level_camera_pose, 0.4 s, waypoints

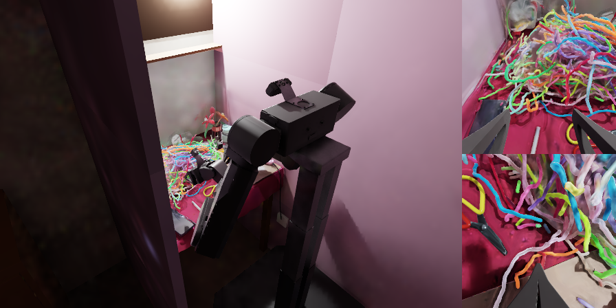R -35 892 1212, -54 82 -19, -34 -1 94, 0. L -171 773 976, -68 54 50, 61 2 79, 69. Camera 944, 0 56 83, 100 0 0
R491723553446582481466499594000 L457693494432554550561502579069

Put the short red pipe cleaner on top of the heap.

R493724554447583481466499594000 L457693494432554550561502579070
